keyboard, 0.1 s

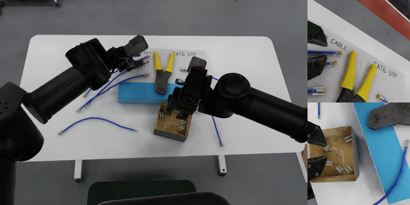R 121 748 274, -7 100 2, 94 7 -33, 20. L -12 784 546, 43 72 55, 47 34 -81, 19. Camera 862, 6 92 40, 100 -6 0

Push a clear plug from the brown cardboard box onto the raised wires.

R> d3 f2 s8 q1 l1
